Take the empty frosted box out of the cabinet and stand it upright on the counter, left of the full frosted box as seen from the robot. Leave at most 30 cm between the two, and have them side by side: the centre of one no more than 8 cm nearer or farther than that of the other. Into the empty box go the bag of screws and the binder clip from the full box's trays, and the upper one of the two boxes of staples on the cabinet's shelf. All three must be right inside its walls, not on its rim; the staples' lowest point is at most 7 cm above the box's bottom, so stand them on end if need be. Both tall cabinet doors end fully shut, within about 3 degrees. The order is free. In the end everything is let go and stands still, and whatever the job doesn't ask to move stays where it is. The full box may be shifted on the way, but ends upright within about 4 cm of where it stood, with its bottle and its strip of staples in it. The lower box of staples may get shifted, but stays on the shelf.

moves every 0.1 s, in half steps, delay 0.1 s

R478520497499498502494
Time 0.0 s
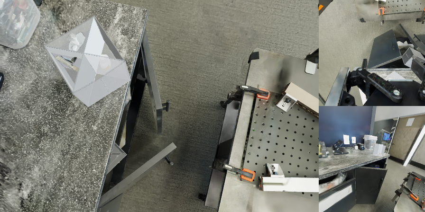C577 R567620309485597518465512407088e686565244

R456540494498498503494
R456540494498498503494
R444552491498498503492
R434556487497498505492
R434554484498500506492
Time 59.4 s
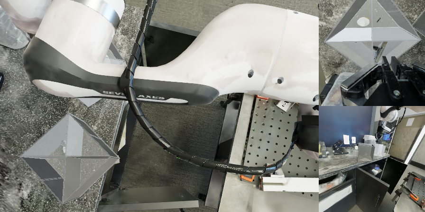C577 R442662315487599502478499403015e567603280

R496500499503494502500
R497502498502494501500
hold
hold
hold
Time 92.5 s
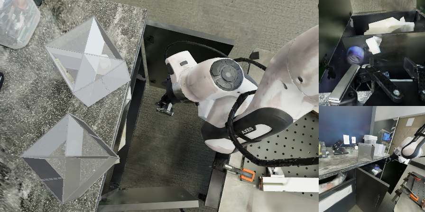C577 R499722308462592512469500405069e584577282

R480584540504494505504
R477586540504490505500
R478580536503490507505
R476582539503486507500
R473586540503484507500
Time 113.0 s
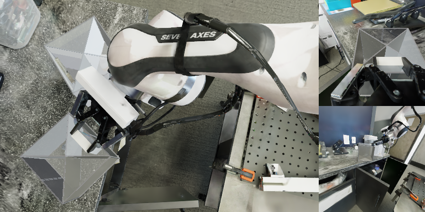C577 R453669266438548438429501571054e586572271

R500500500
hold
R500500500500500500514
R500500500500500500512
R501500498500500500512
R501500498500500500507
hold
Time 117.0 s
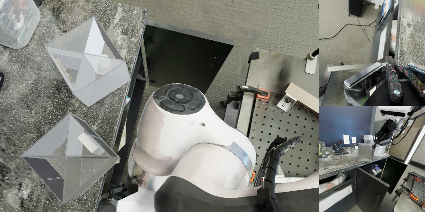C577 R486667226479582447403479506002e605558259

R536576464519482496498
R531576468519482496498
R530582467519482496498
R529584464520482499498
R525578466518484498498
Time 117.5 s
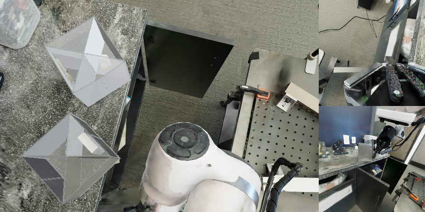C577 R493677219484586452402480496002e604559256

R526582465518482498498
R528582463518482498498
R525578466518482498498
R525584471517484500498
R524590473517484500498
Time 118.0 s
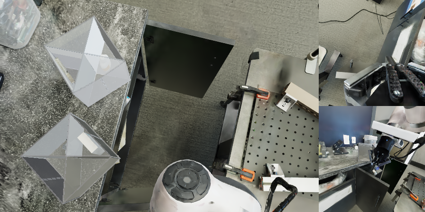C577 R499690211489590459403481484002e599562252

R519586479516486498498
R513592487513488499498
R507598493510492500498
R501592498508494498498
R497598505506496499498
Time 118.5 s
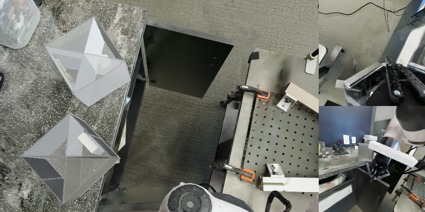C577 R504707206492593465405482475002e592568247

R490600508
R483582508
R482564526499498502498
R481544545499498504498
R482524565502492508498
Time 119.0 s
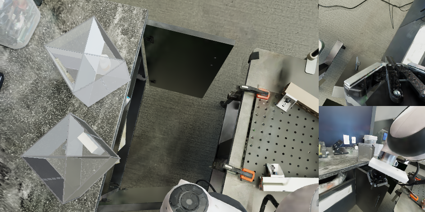C577 R505721209493594468405483472002e585574246

R484512576504488512498
R490506583508480520498
R495504586512472525498e497494551
R495504593520468528498
R492502601524466526498
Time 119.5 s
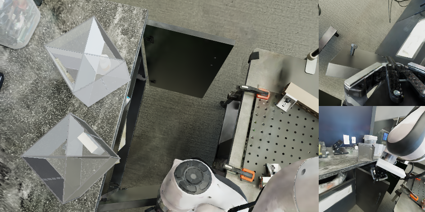C577 R501723223484594471412473460002e582575252

R487502605526464525498
R482500601529462525498
R476500595531462526498
R470502591534464525498
R462508588534466525498
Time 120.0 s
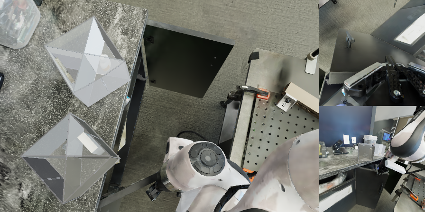C577 R497723241472594483429468437002e581576259

R454514585535468526498
R444522583532474524498
R436530580530480523498
R436532565524484519498
R427544557518488520498
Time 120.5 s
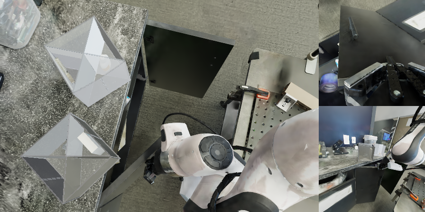C577 R490723256459591497446473420002e578580264

R420554554514490519498
R423558549510494517498
R421570545511488515498
R421576538513484513498
R423570532513482513498
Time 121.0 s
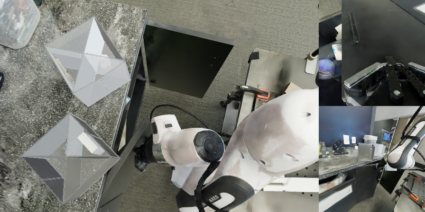C577 R480730265450587503454476415002e571591269

R425562531514480512498
R429554529515480510498
R443542524512484508498
R450534519511486505498
R457530514509486504498
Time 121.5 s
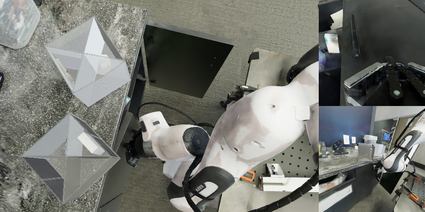C577 R471738269445584504464480409002e566602272

R463530511511486502498
R471528507509488501498
R476528503507488500498
R477528501507488500498
R477528501507488500498
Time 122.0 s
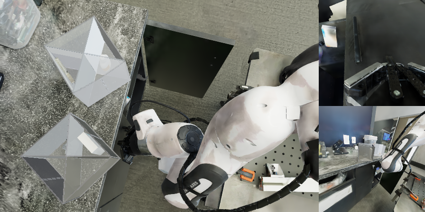C577 R467740271443582504469484406002e564606272

R476530503508488498498
R479530503507488497498
R483528500506490499498
R487524498504492498498
R489522498502494497498e494518484
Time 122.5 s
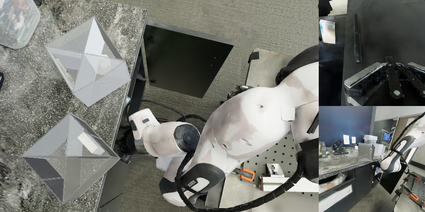C577 R464741272442582504473486405002e564608272

R491520499
R491518499
R491514499
R489510498
R491506499
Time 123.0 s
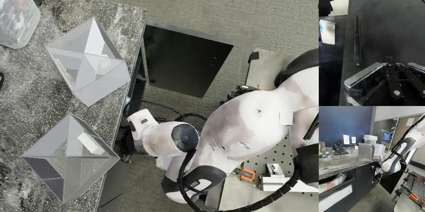C577 R464743272444583504476488404002e563609271

R490502500
R492500502
R492498502
R492498502
R492498502
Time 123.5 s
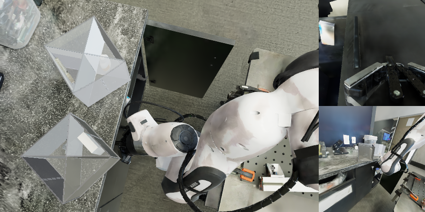C577 R464744271444583504476488404002e563610270

R517482507503498499498
R544468513506494495498
R544468513505494493498
R568454517507492490498
R592446514507490486498
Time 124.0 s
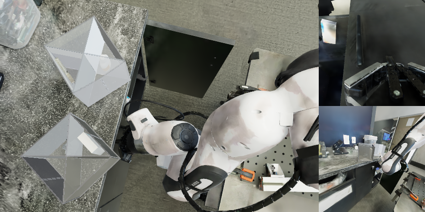C577 R465743273444583504477489403002e564608270

R603448512506488485498
R621438522508488481498
R633430532509486480498
R630428547509488480498
R623428557507490478498
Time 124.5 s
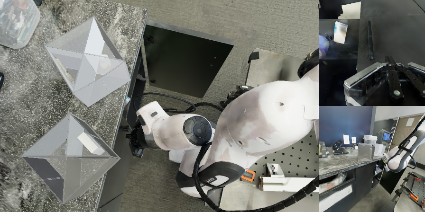C577 R476735277448585506480495402002e568597271

R609438553505492482498
R597442556506494485498
R589446561505496486498
R581454555503496488498
R578452560503498488498
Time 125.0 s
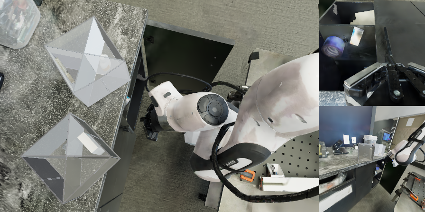C577 R487725290454589509481500402002e576584275

R578450563503498488498
R574454558503496488498
R576450559503496488498
R578448560503496488498
R575452553505498489498
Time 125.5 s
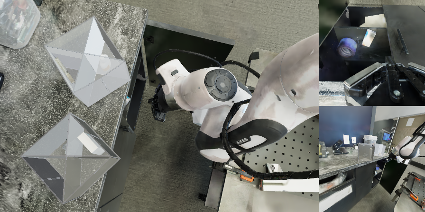C577 R493718303458590512479503402002e583577279

R575450556505498489498
R577450557505498489498
R573454550502496489498
R575454553502496489498
R577452557502496489498
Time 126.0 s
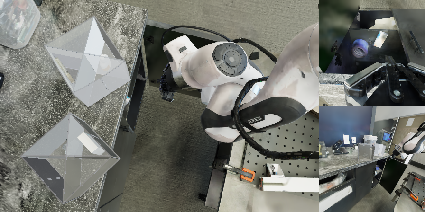C577 R500711317462591515477507403002e590571281

R573456550502496489498
R573458552502496489498
R577460555502498489498
R573466550502496489498
R578470553502496489498
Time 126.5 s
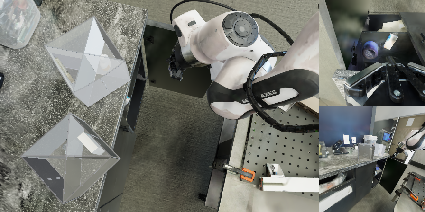C577 R507704330466593518476509403002e597566284

R578476556501496491498
R575480549501496491498
R576486552501494491498
R574492551501494491498
R567494543500494493498
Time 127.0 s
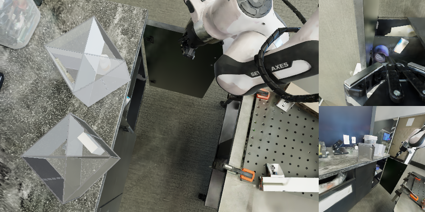C577 R516701345470593520475513404002e602564287

R568496546500494493498
R565498550500492493498
R559496545499492494498
R558498549499494494498
R559500552499494494498
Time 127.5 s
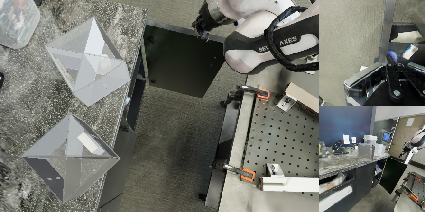C577 R526701358473594522476515404002e605564292

R552502548497494493498
R553514550497494493498
R550528551497494493498
R543534544499494494498
R531560529498494496498
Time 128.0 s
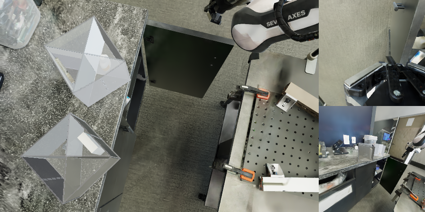C577 R536702370477595523477517404002e608565296

R520582514498494496498
R512584503498494499498
R503592492500494500498e476550554
R500596483499494502498
R498576482
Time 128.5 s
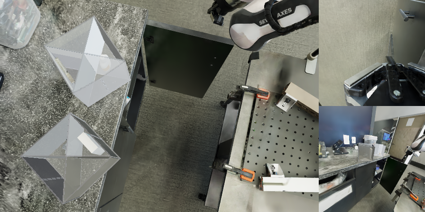C577 R540714374479595522478518404002e605572304

R493554461
R488530443498496503498
R483512423499494502498
R481502407499492502498
R481498393501488503498
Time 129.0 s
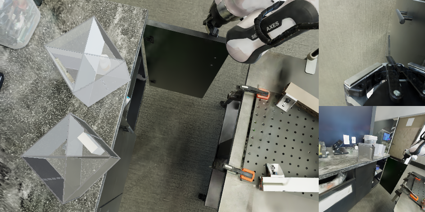C577 R537724369478595521481517403002e600577307

R486494386501486503498
R495496390500486500498
R493496386498484499498
R491494385498484499498
R496494396498486499498
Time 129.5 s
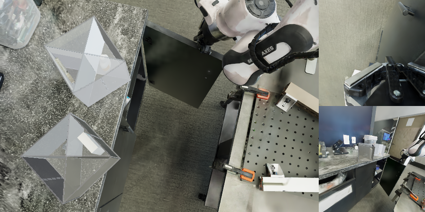C577 R529724355473594521489518402002e596576302

R491496397500484500498
R485496398502484501498
R485494405502486501498
R473494409501486503498
R462494411501484506498
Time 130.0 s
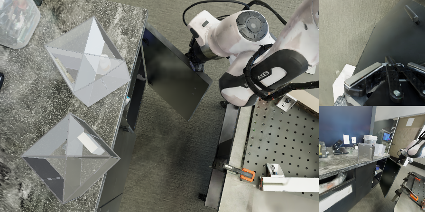C577 R521724340470594519499519402002e592576296

R464494422501486506498
R455500428503486507498
R444504430503486509498
R444508440503488509498
R432516447504490512498
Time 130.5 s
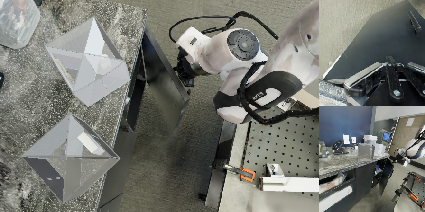C577 R512723329466592518507521402002e589576291

R425524454503492514498
R429526462503494514498
R428538468502500516498
R425550471499506519498
R434550477498508518498
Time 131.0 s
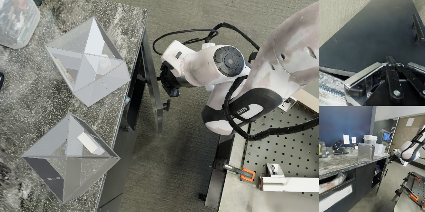C577 R499726322458589518511524404002e582583289

R433560481492516519498
R432562483489522519498
R434554487489522519498
R500500500500500500498
R500500500500500500498
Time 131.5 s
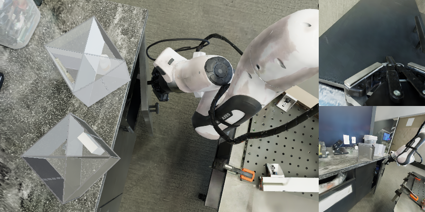C577 R491733321453586519505524403002e575592290

R510490500
R513488499
R514488497
R515490496
R515490496
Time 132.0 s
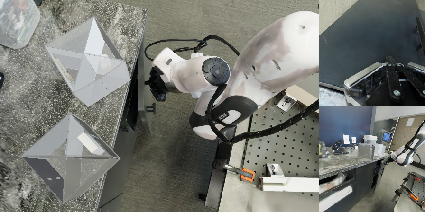C577 R489735322452586519504523403002e574594290

R515490496
R515490496
R515494496
R512500496
R508504498
